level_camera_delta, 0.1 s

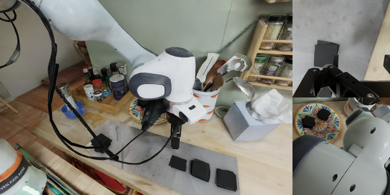R 81 462 356, 2 100 2, 22 -2 97, 77. Camera 524, -4 58 81, 100 7 0

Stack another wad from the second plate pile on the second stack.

R487488578498476499499
